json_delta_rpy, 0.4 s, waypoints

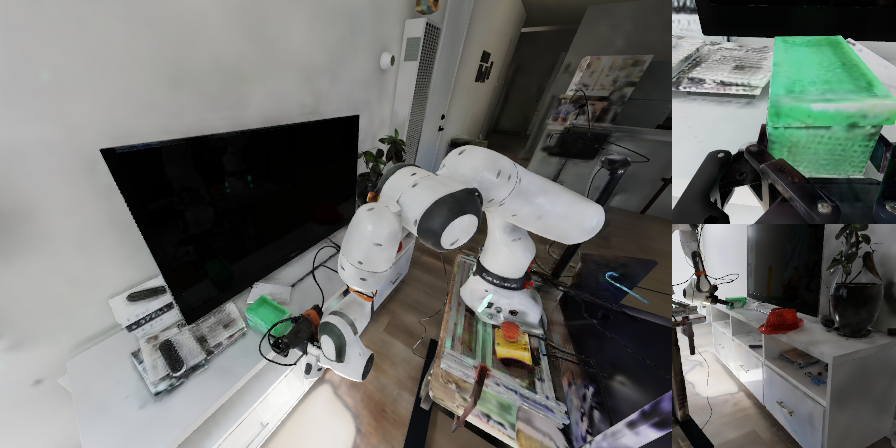R 559 346 233, 95 -6 -30, -7 -100 -2, 78. Camera 163 674 958, 41 -74 -53, -87 -50 2

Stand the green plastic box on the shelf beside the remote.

{"arm": {"position": {"x": -67.4, "y": -13.9, "z": 29.4}, "rotation": {"roll": 1.4, "pitch": 0.0, "yaw": -8.9}, "grip": 0.43}}
